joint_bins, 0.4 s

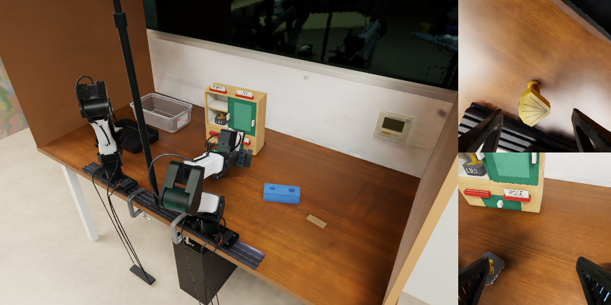R joints 14 44 20 -6 -1 -1, 280 -176 163, 84 23 -50, 26 -96 1, 92. L joints 54 72 36 -55 -1 20, 102 383 58, -1 -1 -100, 54 -84 0, 70. Camera -598 -742 901, 67 47 -57, 57 -82 -1

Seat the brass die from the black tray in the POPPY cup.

128 128 128 128 128 128 255 129 129 127 129 128 129 191
